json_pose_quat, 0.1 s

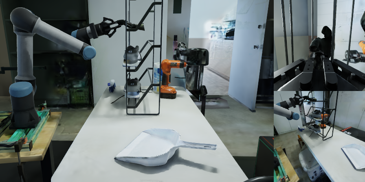R 564 131 474, 93 -24 27, 27 -4 -96, 13. Camera 462 -1319 447, 14 95 -27, 99 -15 0
{"arm": {"position": [0.564, 0.131, 0.474], "rotation": [0.496, -0.364, 0.482, -0.623], "gripper": 0.013}}

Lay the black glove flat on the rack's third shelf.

{"arm": {"position": [0.569, 0.127, 0.463], "rotation": [0.456, -0.407, 0.532, -0.587], "gripper": 0.000}}
